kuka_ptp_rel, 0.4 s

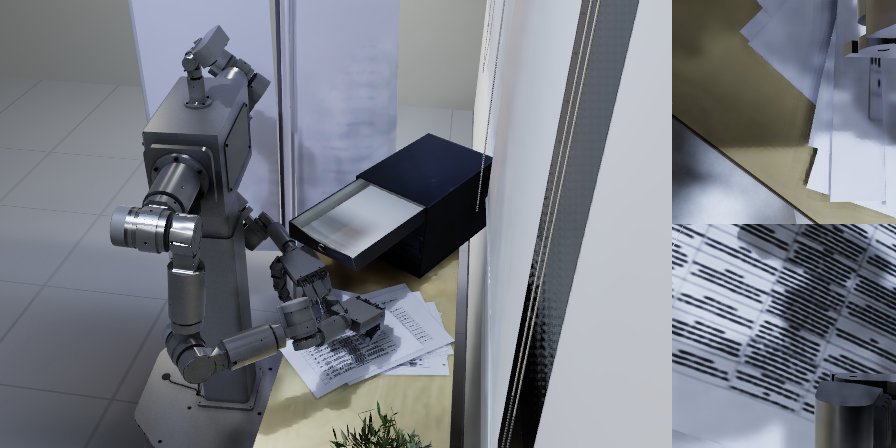R joints -94 82 -125 98 58 -30 123, 383 -154 48, -25 4 -97, -86 -47 20, 96, tips -59 -42 149, -90 -150 147, -68 -174 144, -6 -90 64. L joints -54 -111 -80 80 -96 -46 -30, 245 -14 26, -10 -5 -99, 88 -46 -7, 94, tips -60 62 142, -80 167 130, -59 194 128, -11 105 32. Camera 491 -1561 1374, -8 82 -56, 99 10 0

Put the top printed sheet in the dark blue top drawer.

R: PTP_REL {A1 -1.59, A2 -1.20, A3 0.41, A4 2.07, A5 0.12, A6 -0.18, A7 0.00}
R: GRIP(96.2)
L: GRIP(95.6)
